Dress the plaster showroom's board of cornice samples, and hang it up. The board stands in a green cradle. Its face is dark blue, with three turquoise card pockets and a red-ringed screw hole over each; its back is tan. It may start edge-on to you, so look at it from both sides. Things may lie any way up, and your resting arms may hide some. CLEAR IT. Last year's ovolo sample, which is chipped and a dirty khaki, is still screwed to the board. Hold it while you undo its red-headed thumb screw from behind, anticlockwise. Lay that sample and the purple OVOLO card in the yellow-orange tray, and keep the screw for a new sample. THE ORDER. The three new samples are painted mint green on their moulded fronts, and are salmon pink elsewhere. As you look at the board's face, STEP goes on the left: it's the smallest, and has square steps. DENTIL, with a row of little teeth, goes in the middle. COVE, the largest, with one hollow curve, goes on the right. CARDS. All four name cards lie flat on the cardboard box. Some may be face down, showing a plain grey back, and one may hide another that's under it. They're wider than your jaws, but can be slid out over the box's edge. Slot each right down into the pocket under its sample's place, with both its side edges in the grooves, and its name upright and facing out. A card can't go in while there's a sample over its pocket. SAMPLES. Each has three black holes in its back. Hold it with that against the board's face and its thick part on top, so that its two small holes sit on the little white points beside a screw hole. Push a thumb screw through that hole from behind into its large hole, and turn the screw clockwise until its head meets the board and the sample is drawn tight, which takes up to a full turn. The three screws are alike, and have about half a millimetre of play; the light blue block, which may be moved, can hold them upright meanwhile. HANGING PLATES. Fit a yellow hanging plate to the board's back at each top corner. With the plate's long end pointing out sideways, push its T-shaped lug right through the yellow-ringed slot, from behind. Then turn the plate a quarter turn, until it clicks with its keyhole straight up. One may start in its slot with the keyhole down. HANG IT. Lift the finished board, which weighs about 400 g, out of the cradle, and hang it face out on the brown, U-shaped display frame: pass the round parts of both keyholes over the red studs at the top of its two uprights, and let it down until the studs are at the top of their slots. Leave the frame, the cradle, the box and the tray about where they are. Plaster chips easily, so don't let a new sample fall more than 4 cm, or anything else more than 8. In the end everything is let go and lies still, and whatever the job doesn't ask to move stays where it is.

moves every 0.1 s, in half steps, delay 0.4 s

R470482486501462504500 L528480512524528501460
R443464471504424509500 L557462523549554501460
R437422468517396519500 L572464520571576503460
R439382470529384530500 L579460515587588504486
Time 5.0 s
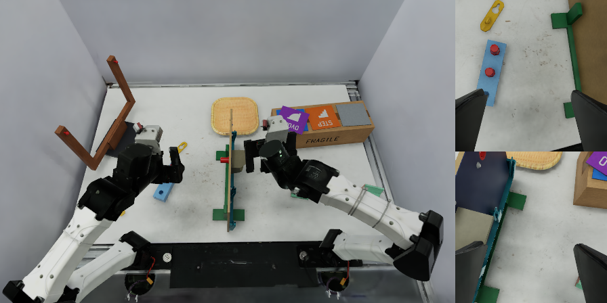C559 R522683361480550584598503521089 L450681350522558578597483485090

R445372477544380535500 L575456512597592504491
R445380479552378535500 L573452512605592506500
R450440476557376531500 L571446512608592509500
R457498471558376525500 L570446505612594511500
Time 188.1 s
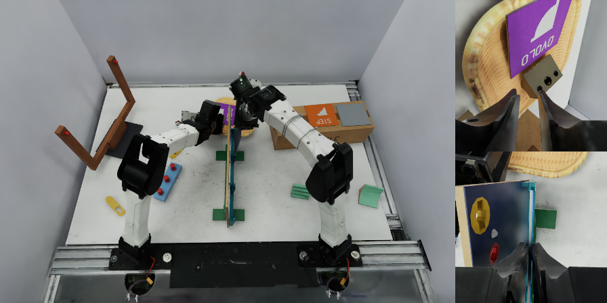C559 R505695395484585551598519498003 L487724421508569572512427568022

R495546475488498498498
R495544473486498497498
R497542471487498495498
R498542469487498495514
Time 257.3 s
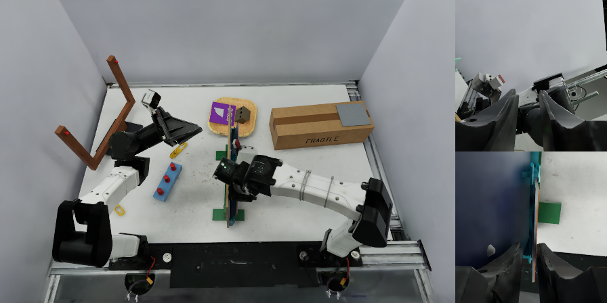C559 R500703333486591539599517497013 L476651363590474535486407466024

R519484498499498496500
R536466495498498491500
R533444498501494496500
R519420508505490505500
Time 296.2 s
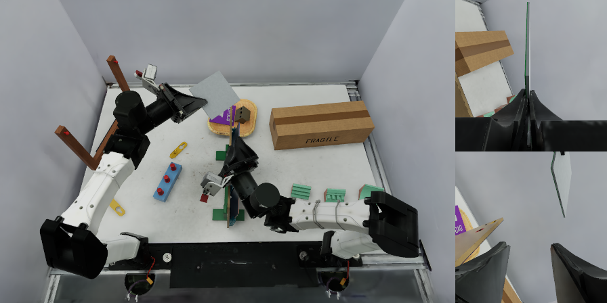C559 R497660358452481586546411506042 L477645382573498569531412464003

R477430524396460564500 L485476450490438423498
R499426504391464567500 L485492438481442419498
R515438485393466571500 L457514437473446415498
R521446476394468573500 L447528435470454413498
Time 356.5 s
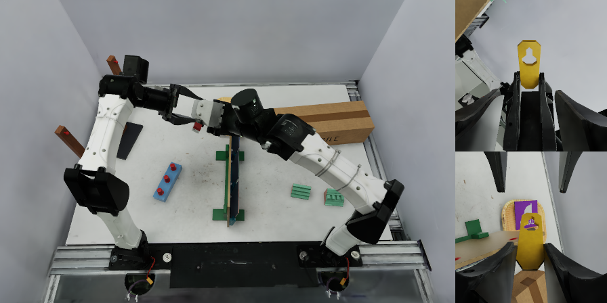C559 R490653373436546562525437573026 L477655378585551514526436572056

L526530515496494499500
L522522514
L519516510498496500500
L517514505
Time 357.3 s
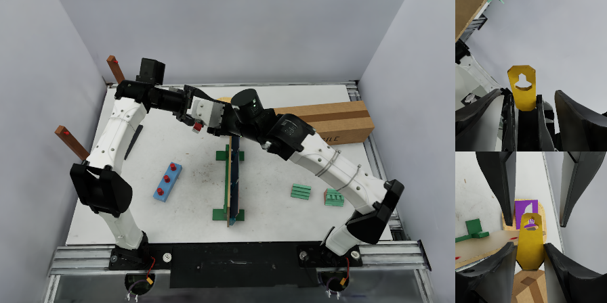C559 R490653373436546562525437573026 L486659380586549513527434571056

L504510503
L502510502
L502510502
L502512502
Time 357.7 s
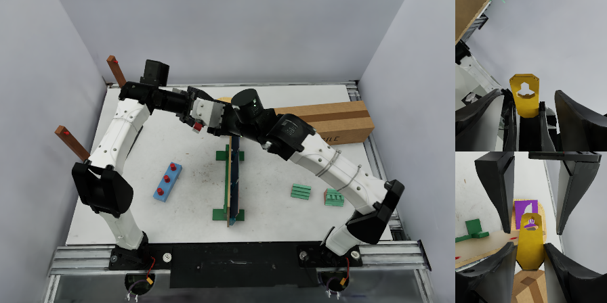C559 R490653373436546562525437573026 L488661380586549512527435571056

L502508500498496502460
L502502500500498502460
L500496498502498500460
L500494498502500500475
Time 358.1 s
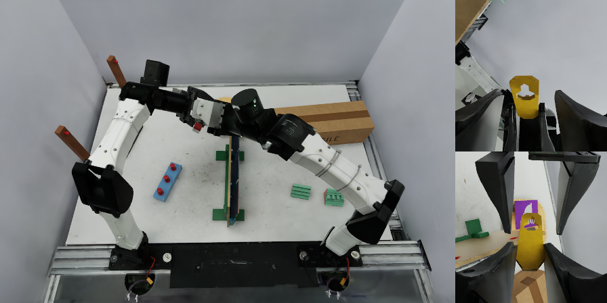C559 R490653373436546562525437573026 L488661380586549512527435571056

L500494498502500500475
L500494498502500500475
L500494498
L500494498
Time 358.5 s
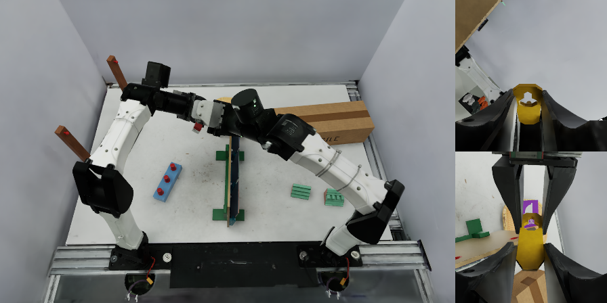C559 R490653373436546561525437574026 L488663380586550512527437573026

L500494498
L500494498
L500494498
L500494498
L500496498
L500496498
L500496498
L500496498
L500496498
L500496498
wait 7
R500500502500500500522
R500500502500500500522
R500500502500500500521
hold
L495504505
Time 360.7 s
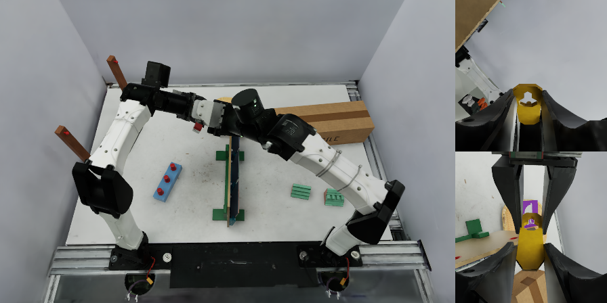C559 R490653373436546561525437573026 L488663380585551513526437573026

L495506505
L495506505
R502506500498502498500 L497504504
R506510499497502495500 L498504502
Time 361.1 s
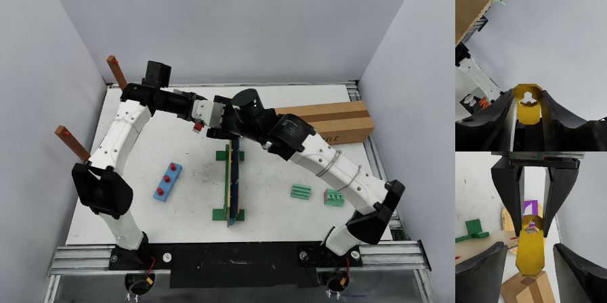C559 R490653373436546561525437573047 L489662379585550513527436572026

R522498482 L500504502
R537488466 L500504502
R556482450495502495500 L500504500
R571474438495502493500 L500504502
R579470430495502493500 L500504502
R574478431493502493500 L500504502
R567488438492502490500 L500504502
R549500455492504490500 L500504502
R550478451494502497500 L500504502
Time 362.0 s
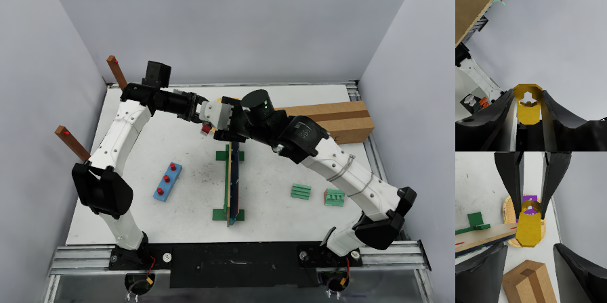C559 R496649367436546561525437573047 L489662379585550513527436572026

R556450442499502504500 L500504502
R549448448501502506500 L500504502
R540450461503502507500 L500504502
R527474479 L500504502
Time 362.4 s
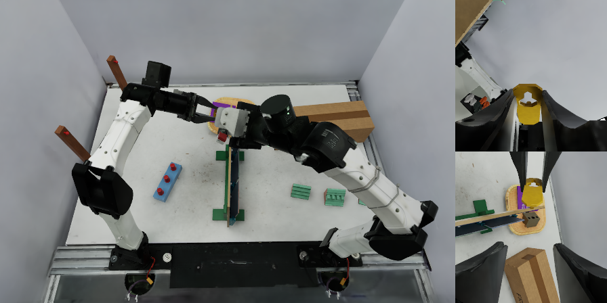C559 R504645360436547561523437574047 L489661379586550513527436572026

R514496490 L500504502
R507504495494504497500
R507502495496504499500
R505500497
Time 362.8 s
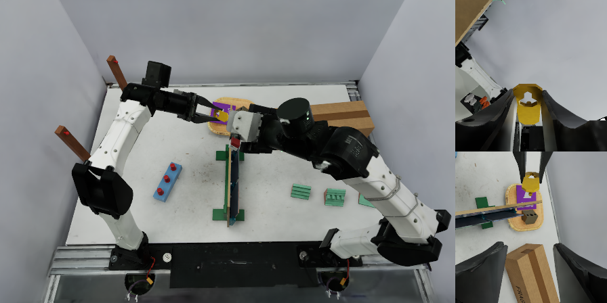C559 R510638354434544561524436573047 L489661379586550513527436572026

hold
R500496498
R500496498
R500496500
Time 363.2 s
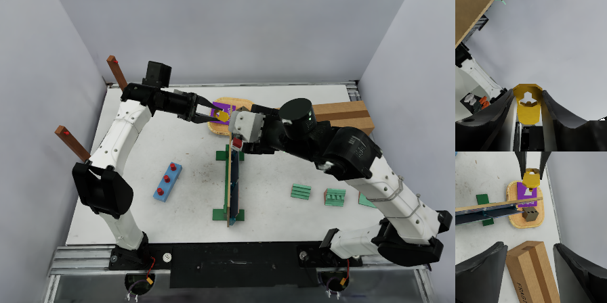C559 R511638353435546561524436573047 L489662379586550512527436572026

hold
hold
R470502474489482524460 L502494480522512504490
R441506448478462551460 L502484460545526511490
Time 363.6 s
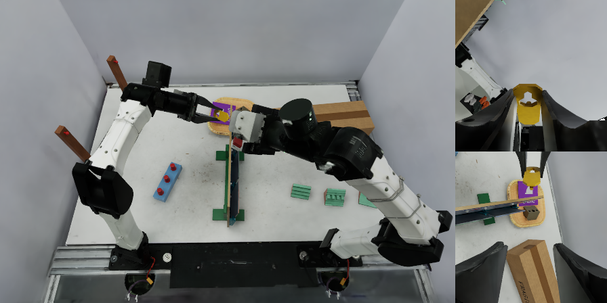C559 R511638353436546561525437573047 L489662379586550512527436572026

R441546426465450565466 L509460432571540514490
R451580413458446569495 L513430409591550515490
R461600417459446567500 L517404391607554514490
R461602419463446566500 L515390381616558512490
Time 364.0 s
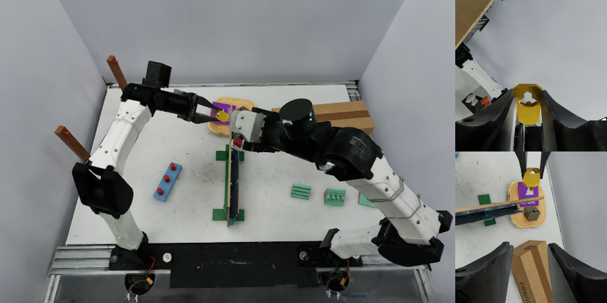C559 R510639351433545559526439575020 L489662379586550512529434569026

R457596427471448568500 L503396380616556512490
R460590431475450566500 L495408387613554514490
R467612441475458556500 L488424394611550513490
R477634449475466544500 L484432395611550515490
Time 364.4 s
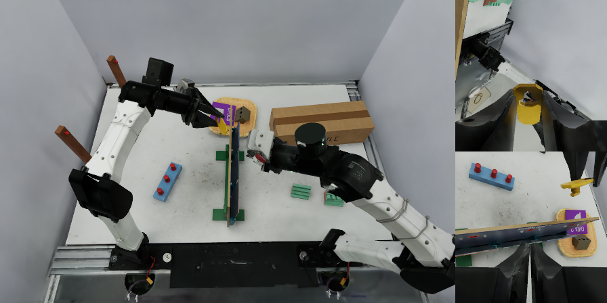C559 R507656341414534537525464590000 L491655370586550511544417534026

R470624454476472528500 L477432398614548512490
R460602454479474516500 L471428399618548510490
R463542469490480512500 L469424408623544505490
R476508475500484512500 L467420416628542502490
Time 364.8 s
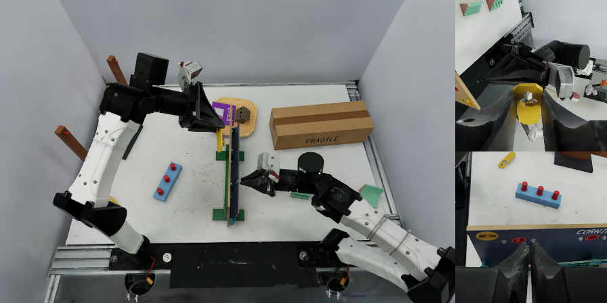C559 R504679332403516517515488598000 L492640354588546512547416475026

R497492483504490511500 L467434427631538499490
R503494484504492509500 L468450433631536499490
R505506485501494504500 L468486443631534499490
R505512485500494502500 L470512456629530496490
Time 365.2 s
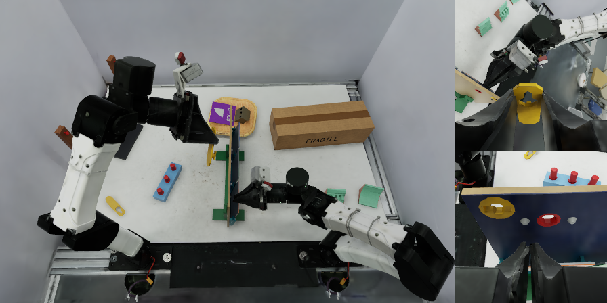C559 R499697328401514507507502600000 L489628339591540513536444425026

R507514487 L475540469629528494490
R504510491 L482548478630526490490
R503506494 L489558486633524487490
L492566488634522483490
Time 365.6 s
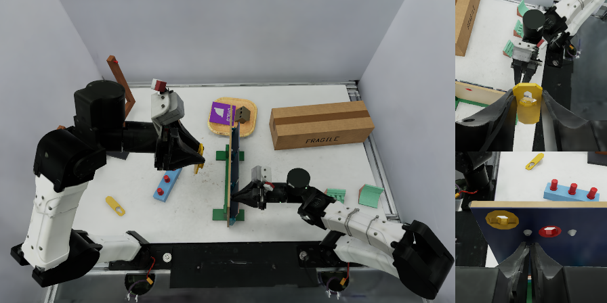C559 R498694328401509506506500600000 L483623324594531513515494401026

L495578493634518481490
L499586496633514477490
L507592497629514474490
L511598496626514469490
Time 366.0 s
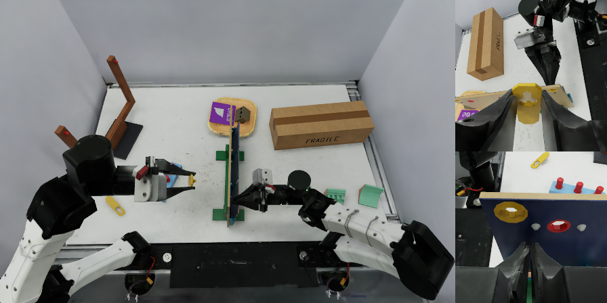C559 R498696326400509503503501600000 L478638314597523510498547411026

L517600509616504469490
L517602518606496467490
L530588512578500474490
L540574506554504484490
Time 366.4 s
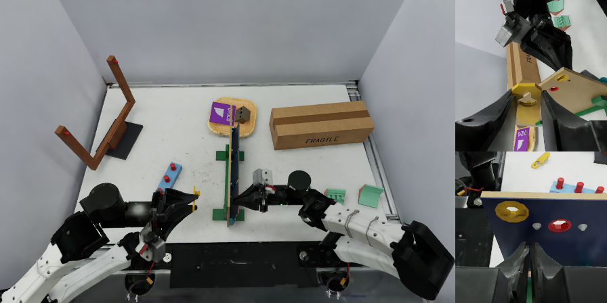C559 R498696326400509503503501600000 L477661309599512505492586450026

L532526504534500490490
L517492505523496488490
L506472513515492487490
L501474516510490488490
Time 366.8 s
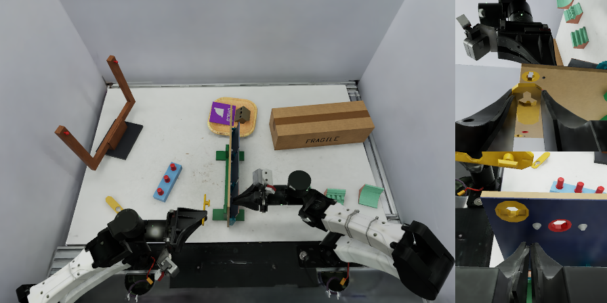C559 R498696326400509503503501600000 L481686308600504500496599490026

L499482514506490491490
L500490512505492493490
L500494512503492494490
L500498508
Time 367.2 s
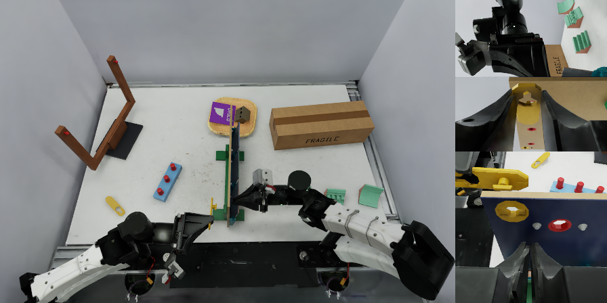C559 R498696326400509503503501600000 L484689306600503496497600499026

hold
hold
hold
L501504496
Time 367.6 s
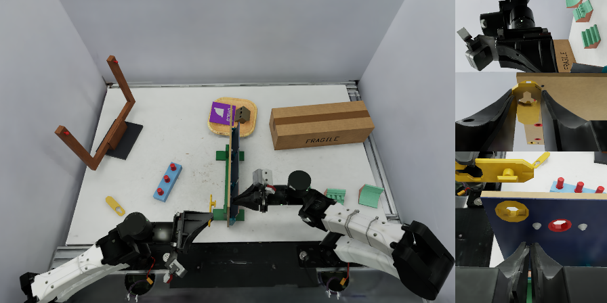C559 R498696326400509503503501600000 L484687308600500500500600502026

L501504496
L500504498
hold
hold
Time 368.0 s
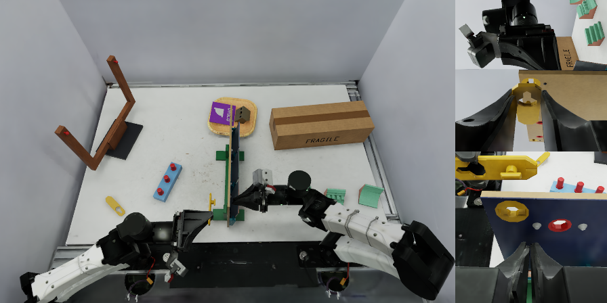C559 R498696326400509503503501600000 L484687309600498501501600503026

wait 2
R496500501 L506494503
R491498504 L511488508
R487498502 L516486513500498502490
R484498501 L517476516
R486490499 L517464509505498493490
R487486502 L518454503506498489490
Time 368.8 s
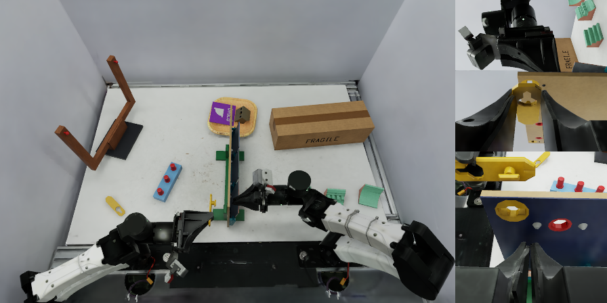C559 R499696326400509503503501600000 L485687308600500501500600502026

R489482504505500505500 L518450501509498487490
R489482502505500505500 L518450499507500487490
R489482502505500505500 L514450501507498487490
R491480502505500505500 L512452502507498487490
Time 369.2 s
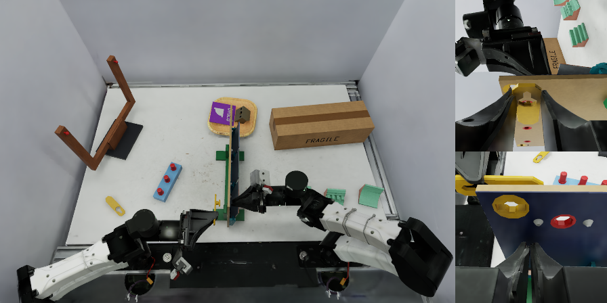C559 R498698325401511503503503600000 L488691310600506501494600498026

R491480502505500505500 L513456498506500489490
R493482505505500505500 L513462498506500491490
R493482505 L513466498503502493490
R495484505 L509462498504500491490
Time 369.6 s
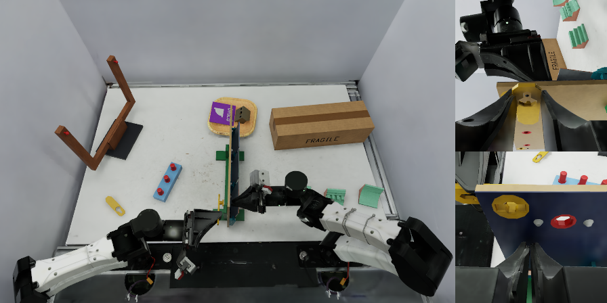C559 R498698325401511503503503600000 L490692310600507501494600499026

R495486503 L506456499504500489490
R498488502 L504456499506500489490
R500494500 L502456500506500489490
L502458500504500491490
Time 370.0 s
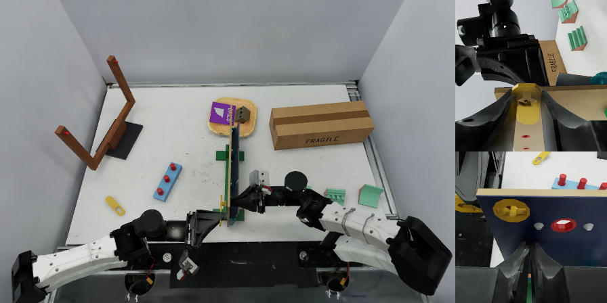C559 R497698325401510503503502600000 L492693310600508500492600498026

L502460500504500491490
L502462500504500491490
L502474500503500493490
L502488500
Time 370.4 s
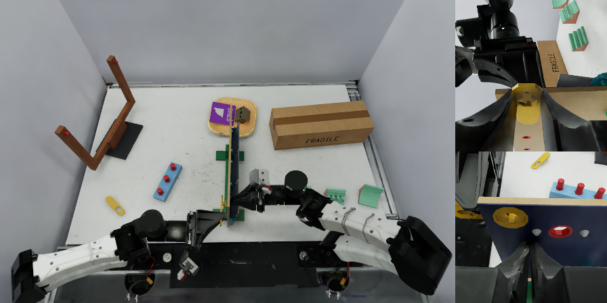C559 R496696326400509503503501600000 L492692310600507500493600499026

hold
hold
hold
R500504500
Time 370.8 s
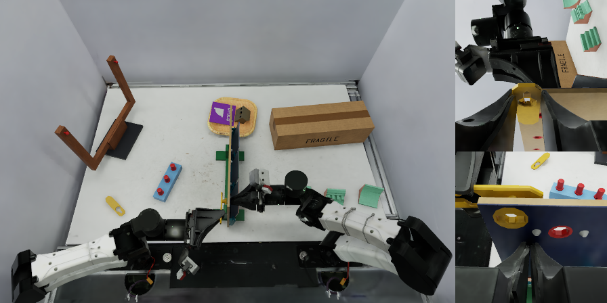C559 R496696326400509503503500600000 L492687310600503500497600501026

R500504500
R500504500
R500504500
R500504500
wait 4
L504496501500500498490
L508492502501500494490
L512492502
L512494500
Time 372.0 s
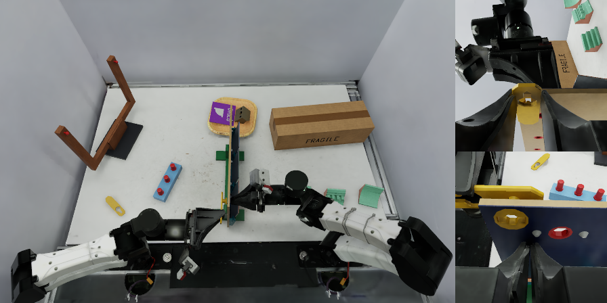C559 R497695326400509503503500600000 L492687310600502500498600501026

L512494500
L510492500
L512496500500500498490
L513500498
